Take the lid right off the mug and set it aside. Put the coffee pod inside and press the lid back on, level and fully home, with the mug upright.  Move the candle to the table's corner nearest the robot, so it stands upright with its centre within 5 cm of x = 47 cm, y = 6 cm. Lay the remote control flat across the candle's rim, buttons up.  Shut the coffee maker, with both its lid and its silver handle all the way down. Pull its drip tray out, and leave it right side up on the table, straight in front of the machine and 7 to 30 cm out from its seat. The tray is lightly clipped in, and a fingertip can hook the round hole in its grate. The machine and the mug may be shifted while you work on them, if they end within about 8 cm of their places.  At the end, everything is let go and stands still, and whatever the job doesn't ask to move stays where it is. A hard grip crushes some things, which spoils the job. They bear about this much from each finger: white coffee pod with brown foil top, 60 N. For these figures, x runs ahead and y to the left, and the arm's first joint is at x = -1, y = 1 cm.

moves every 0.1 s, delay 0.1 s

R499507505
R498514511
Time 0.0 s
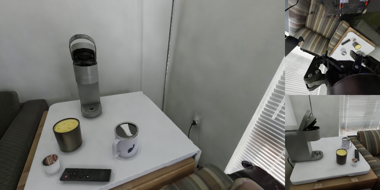C527 R472490257518598513421506561089e364423176

R495531524500499501500
R493546537
R490561548500499502500
R489570555
R491573559499499503500
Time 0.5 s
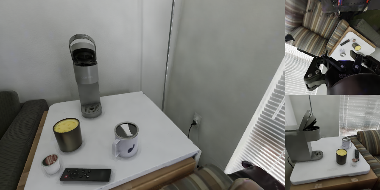C527 R470503266516598513419506559089e369421181

R494573561499500503500
R500571563499500503500
R505569565499500503500
R513566568499500503500
R520562572499500503500
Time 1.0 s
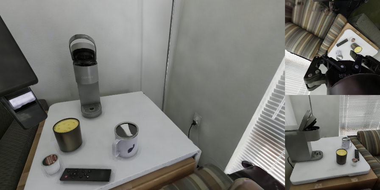C527 R467529287513599511418504557089e384416201

R527559575
R531559577499499502500
R534558578499498502500
R535558579499498502500
R535556577499498502500
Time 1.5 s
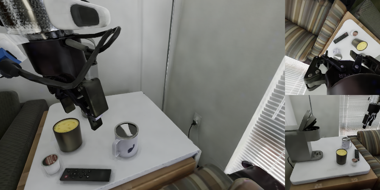C527 R473550312509599510418502557089e401422231

R534554575500497502500
R530547566500497502500
R526541557500498502500
R521530542
R515520531
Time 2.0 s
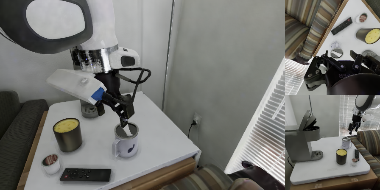C527 R483568334508599509416502555089e413438253

R509510519500499503500
R505503511500500503500
R502499505500500503500
R500498502
R499498501
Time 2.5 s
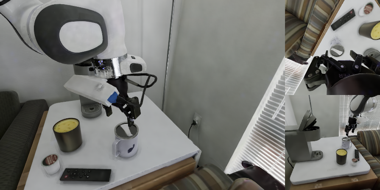C527 R486572340508599509416502554089e416444258

R498499501
hold
hold
hold
hold
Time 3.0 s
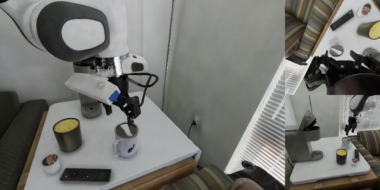C527 R486571341506599509416500554089e416444258

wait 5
R500509499
R500519499
R499530499
R500538501
R503536503
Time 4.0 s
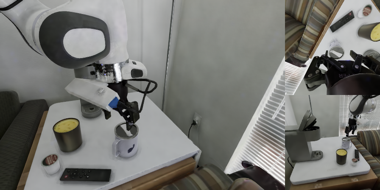C527 R484576339504600507416500554089e417446259

R504532504
R506526506502500498500
R507521507502500498500
R508514510502500498500
R510509513503500498500
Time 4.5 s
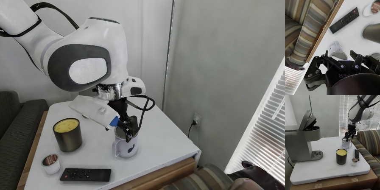C527 R484588339504600506416500554089e420453263

R511505515503500498500
R511503516502500498500
R509502512
R506502508
R503502504
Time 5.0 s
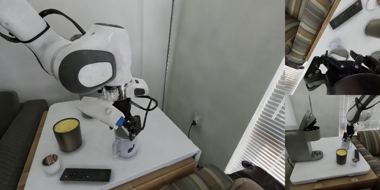C527 R487589343505600508416500554089e421456265

R502501501
hold
hold
hold
R500499499500500499460
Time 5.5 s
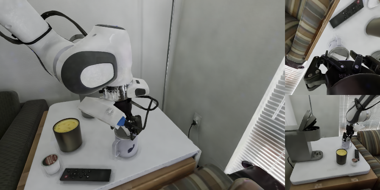C527 R488590344505600508416500554089e422457265

R500499499500500499460
R500500499500500499460
R500500499500500499460
R500500499500500499460
hold
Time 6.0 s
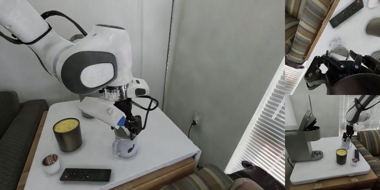C527 R488590344505600508416500554086e422457265

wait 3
R500493499
R500487499
R500475499
R499463499
R493459504
R485460507
R469478518
R457495528497501502490
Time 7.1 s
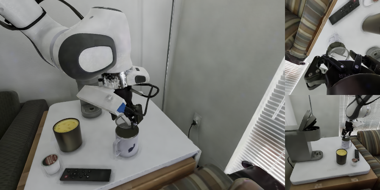C527 R487580349507599511416500554086e419454264

R447510540497500502490
R442519550497500501490
R446523554
R451524556
R465530546
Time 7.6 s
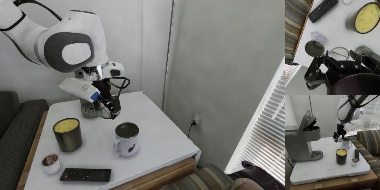C527 R466583364506599511415499553086e412456270

R477535536
R491544522
R501551513
R506548508
R507542507
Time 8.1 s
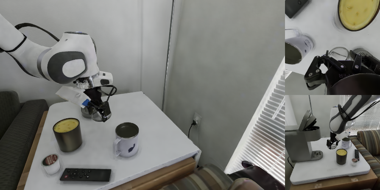C527 R456599374506599509415500553086e409469278

R507533508
R507526508
R507519508
R506515508
R506513507
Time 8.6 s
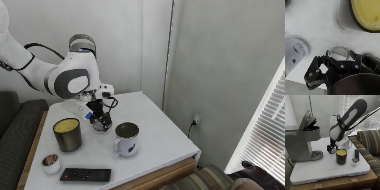C527 R456609374506600508415501553086e410478280

R505512506
R505509506
R504506505
R504503505
R504501505
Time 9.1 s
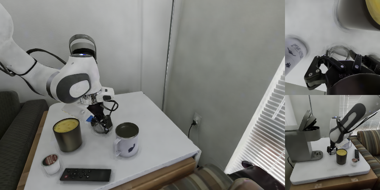C527 R457612374506599508415501553086e410481281

R504501505
R504501504
R503502503
R501502502
hold
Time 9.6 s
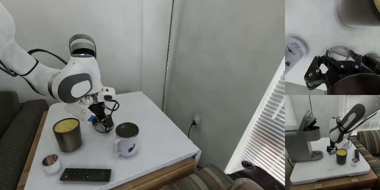C527 R458612375507599509416501554086e410482281

hold
R498501499
R498501498
R498501498
R498501498
R498501498
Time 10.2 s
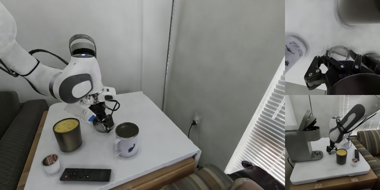C527 R458612376506599509416500554086e411483281

R498501498
R499501498
R499501498
R499501498500500501514
hold
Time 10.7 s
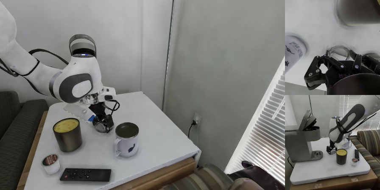C527 R458612376506599509416500554086e411483281

hold
hold
R501497501
R502495502
R502495502
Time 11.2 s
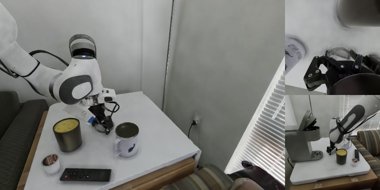C527 R457614375505600508416500554089e411483281

R502495502
R501496501
R500496501
R496496495
R493495489
R492484487
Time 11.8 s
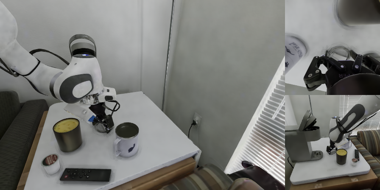C527 R457612375505599509416500554089e411481281

R492473487
R493450489499500500500
R494431491
R491418483497499501483
R489411474495499501483
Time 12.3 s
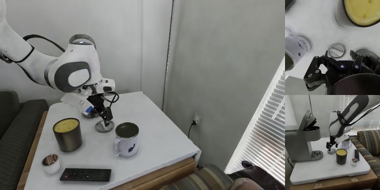C527 R457596376505599510416498554086e410469277

R483425451494499501486
R477441432494500501500
R472468412494500501500
R468487400494500501500
R467498397495500501500
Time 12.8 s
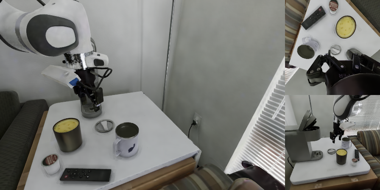C527 R452576362502600506416498554072e406449267

R468503399497500500500
R464504412
R460504425499499499500
R461505444
R464506460
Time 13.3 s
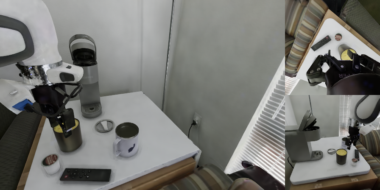C527 R437579329499600499416500554072e401434254

R477511476501501499500
R488516487
R497513496501502499500
R501509501502503499500
R503505504502503499500
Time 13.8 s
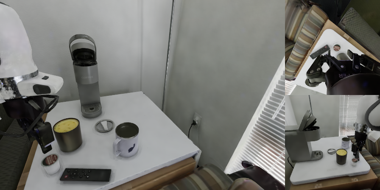C527 R431583322499600498415500552072e398432252

R503504504502503499500
R503503504502503499500
R503503504502503499500
R502503503502502499500
R501503502
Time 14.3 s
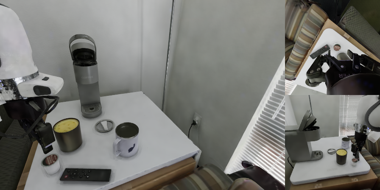C527 R431583322499600499415500553072e398432252

R500502501
hold
hold
hold
hold
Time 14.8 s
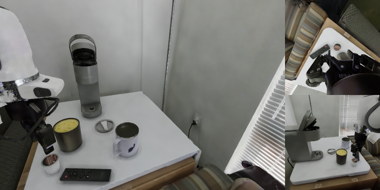C527 R432584323500600500416500554072e399433253

hold
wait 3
R501509501
R500520502
R500534503
R499545504
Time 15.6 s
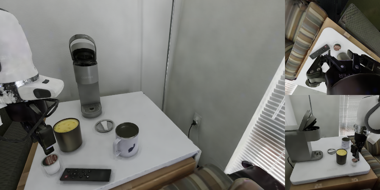C527 R431586323500600500416500554072e399434254

R499544505
R499540507
R500532509
R500526510
R500517509
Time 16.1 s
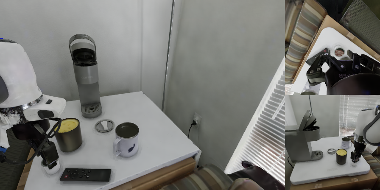C527 R431599322501600499416501555072e401441262

R500510508
R500506508
R500503507
R499503507
R499503506
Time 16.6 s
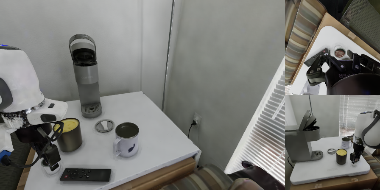C527 R431602323501600500416501555072e402443264

R499503504
R500503502
R501502501
hold
hold
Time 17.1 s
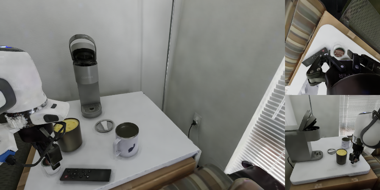C527 R432603324500600500416500554072e403444264

hold
R498499499
R499499499
R499499498
R499499498
R499499498
R499499498
R499499498499501500460
R499499498499501500460
R500499499499500500460
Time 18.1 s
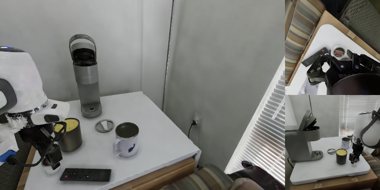C527 R431603324500600500416500554064e403444265

R500498500500500500460
R500498500500500499460
R500498500500500499460
R500499500500500499464
R501499500500501499464
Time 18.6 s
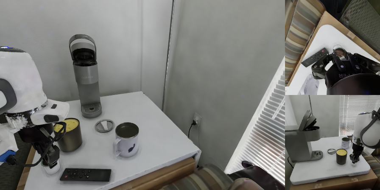C527 R431603324500600500416500554036e403444265

R502499500500501500464
R502499499
R501499500
hold
hold
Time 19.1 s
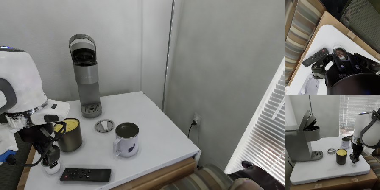C527 R431603324500600500416500554036e403444265

R500489500
R500479500
R500456499
R500437498
R511426500
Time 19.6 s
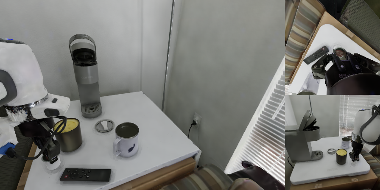C527 R432597325499600500416499555036e402441261

R521423502
R543439509
R563458516
R578477525499497498490
R588491530498497498490
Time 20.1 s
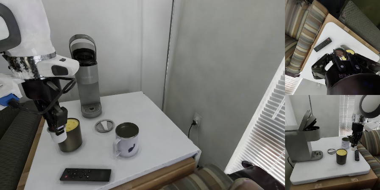C527 R443571329499600502418498557036e400431250

R592500535498496498490
R592505538498496499490
R586508538498496499490
R580509537498496499490
R565512532498496499490
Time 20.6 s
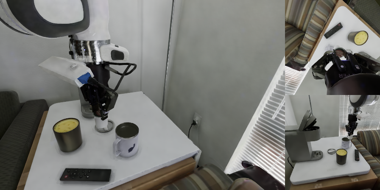C527 R473565339499600501418499557036e411439255

R552515527499497499490
R535524520499497499490
R522531513499497500490
R513529508499497500490
R509523506499497500490
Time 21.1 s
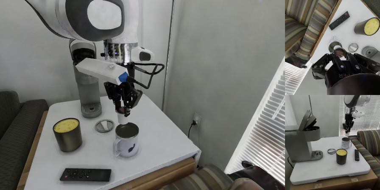C527 R487567346500600500417500556036e418449261

R508515505
R507510504
R506509503
R505510502
R505510501
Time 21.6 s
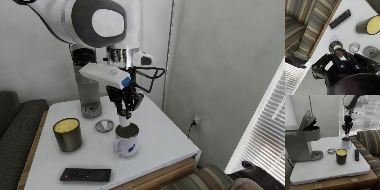C527 R488570347500600500417500555036e419452263

R504508501
R502505501
hold
hold
R499497500
